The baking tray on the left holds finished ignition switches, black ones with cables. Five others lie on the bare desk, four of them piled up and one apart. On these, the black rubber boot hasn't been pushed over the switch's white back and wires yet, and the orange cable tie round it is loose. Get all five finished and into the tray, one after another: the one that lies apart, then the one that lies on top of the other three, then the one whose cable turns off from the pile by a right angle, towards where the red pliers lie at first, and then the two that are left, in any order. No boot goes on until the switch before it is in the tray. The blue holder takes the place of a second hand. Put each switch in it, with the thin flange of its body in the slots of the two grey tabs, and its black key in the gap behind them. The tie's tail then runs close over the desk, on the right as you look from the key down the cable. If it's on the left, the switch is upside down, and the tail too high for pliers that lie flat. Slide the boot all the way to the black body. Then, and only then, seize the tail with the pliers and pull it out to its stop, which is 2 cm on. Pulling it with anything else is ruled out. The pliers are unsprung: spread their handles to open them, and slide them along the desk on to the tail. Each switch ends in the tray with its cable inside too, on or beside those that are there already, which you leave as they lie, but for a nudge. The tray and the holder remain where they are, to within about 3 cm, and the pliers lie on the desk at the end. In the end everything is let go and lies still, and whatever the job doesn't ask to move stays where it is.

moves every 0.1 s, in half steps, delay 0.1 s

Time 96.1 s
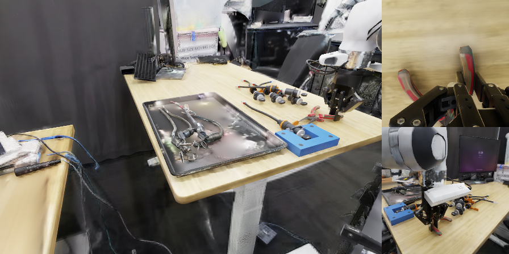C528 R623580418500600500528500404019e686446345

R495500491498508501490
R491500488
R487500483
R484500480
R487500482
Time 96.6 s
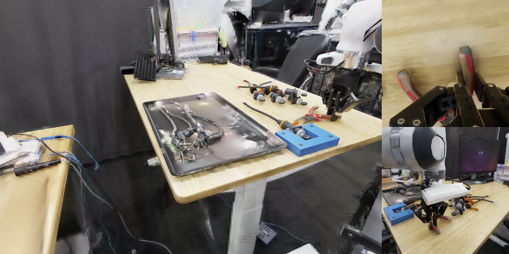C528 R621580418500600500523500403018e685446346

R486500480e478480498
R486500475e478480498
R489500476
R497500480
R502500482
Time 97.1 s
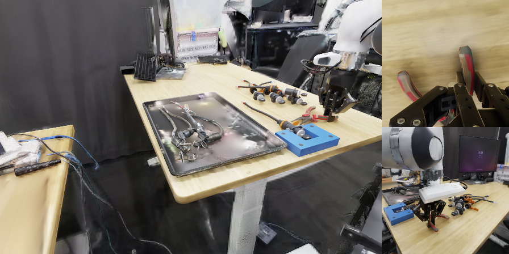C528 R618580416499600500523500403018e683445347

R504500483
R505500485
R505500485
R505500485
R506500489
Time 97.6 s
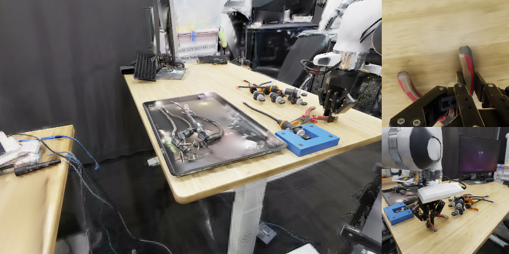C528 R618580415499600500523500403018e683445347

R506500493
R505500496
hold
hold
hold
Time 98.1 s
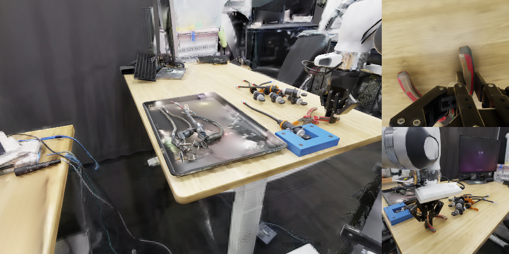C528 R618580414500600500523500403018e681443346

hold
R501500502500498500516
R501500502500498500516
R501500502500498500516
R499500503500498500508
R499498503
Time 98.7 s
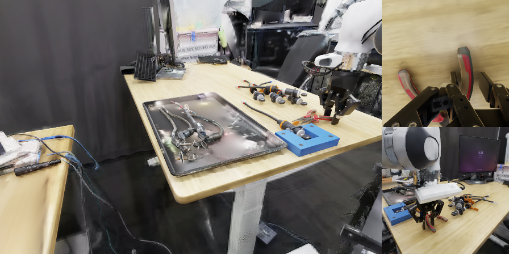C528 R618581414500600499522499403034e681443346

R499498503
R499498503
R499498503
R499498503
R499498503
R499498503
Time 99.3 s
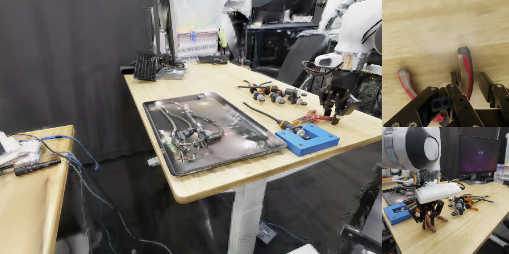C528 R618581414500600499523499403034e681443346

R499474503
R498448501
R491444504
R486450503
R480470503499496496540
R477484507499490496540
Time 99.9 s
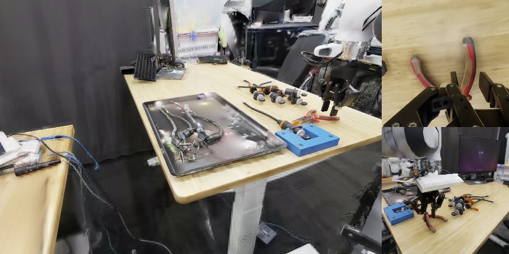C528 R616573416499600501524501403036e681441343

R476492511499482496540
R474494516497476497540
R473494519497472499533
R469496520497470499524
R472508517496474501515e491516531
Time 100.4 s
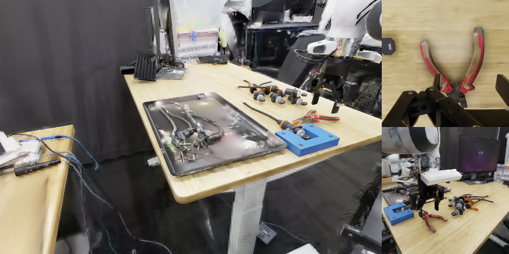C528 R611571417500600501538501407078e679441345

R476518516496480501506
R485530510496488501500
R490538508496494501500
R493540509
R493538509
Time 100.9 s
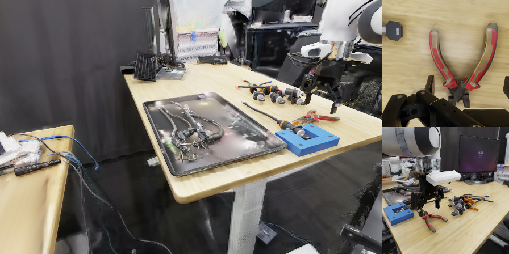C528 R609574418502600500547499412089e677442349

R492534512
R489530511
R489530511
R489530511502504506500
R487528511502504506500
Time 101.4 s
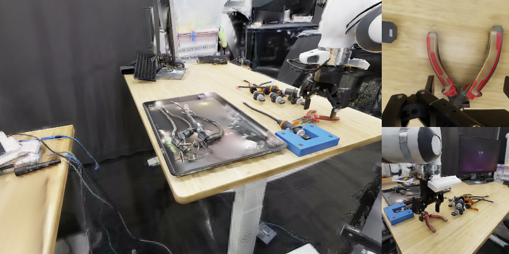C528 R609578418502600499549498413089e678445352

R487522511501504504500
R487516511501506504500
R486512509501506504500
R488510509501506504500
R490510508501506504500
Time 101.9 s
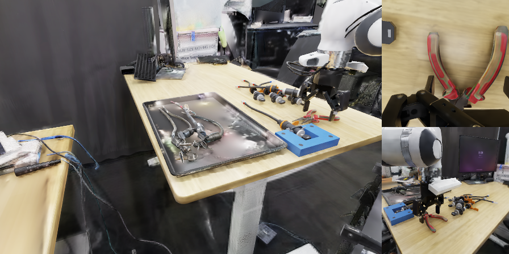C528 R609580418501600499549498413089e678446353

R490510508501506504500
R490510508
R491508505
R494504502
hold
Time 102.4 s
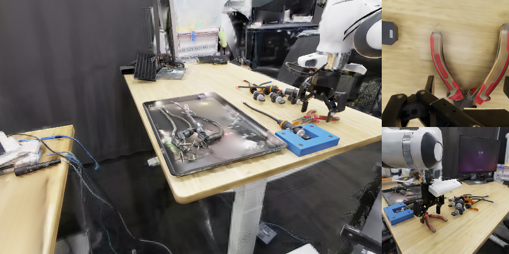C528 R608581419500600499547500412089e678447354

hold
hold
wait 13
R502498499501498497460
R502498499501498497460
R502498499499500498460
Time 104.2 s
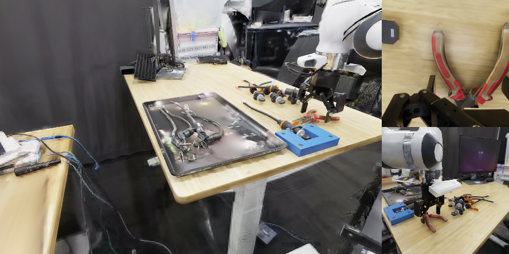C528 R608581419499600500547500412080e678448354

R501498497499500498460
R501500497500500500460
R501500497500500500460
R499500496500500500460
R499500496500500500460
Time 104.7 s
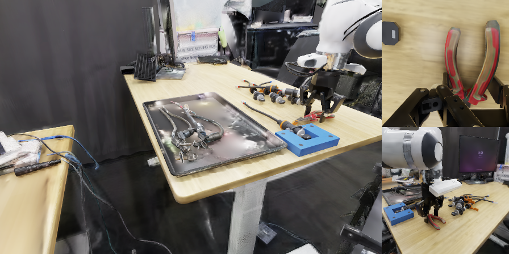C528 R608581420500600500547500412053e678447354

R499500496500500500460
R499500498
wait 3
R509500501
R517500506
R525500510
R535500512
R530500512
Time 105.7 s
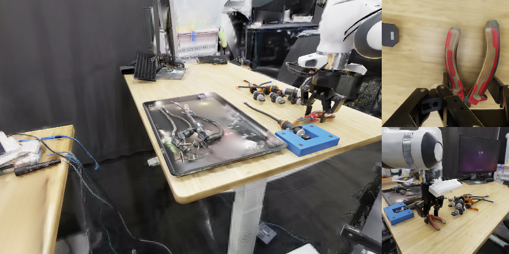C528 R608581420500600500547500412053e678447354

R538500515
R543500518
R546500519
R549500522
R549500522
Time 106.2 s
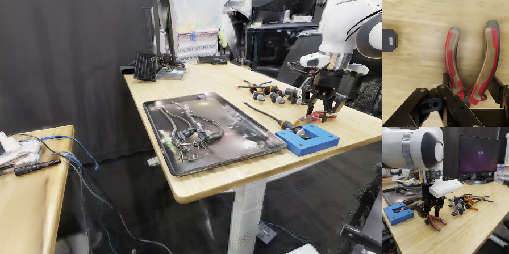C528 R610581420499600500546500411053e679447353

R547500523
R543500522
R536500521
R531500520
R529500519
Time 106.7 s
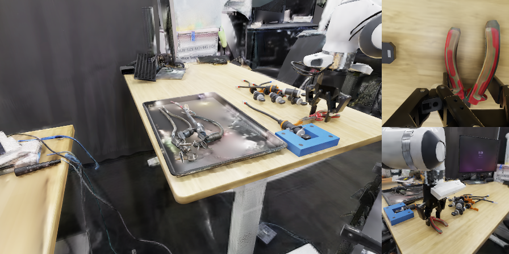C528 R613581420499600500545500411053e680447352

R529500519
R529500519
R527500515
R525500514
R525500514
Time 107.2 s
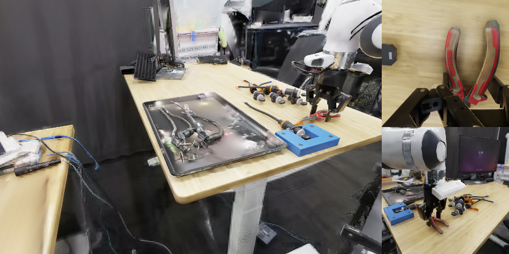C528 R614581421499600500546501411053e680447352

R520500512
R516500509
R511500506
R508500505
R508500505
R508500505
R508500505499498498525
R508500505499498498525
R508500505499498498525
R506500504497498499518
R501500504498498501509
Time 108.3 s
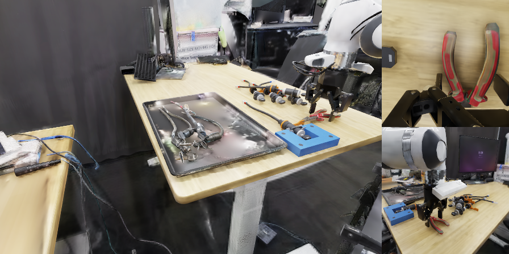C528 R615581421500600501546501411074e680447352

hold
R497502499
R497502497
R495502498
R495502498
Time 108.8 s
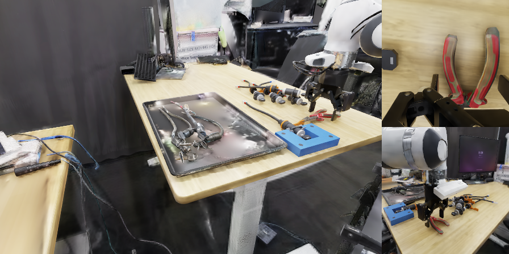C528 R615581422500600500547500412078e680447352

R495502498
R494502500
R493486498
R493468498
R493452498
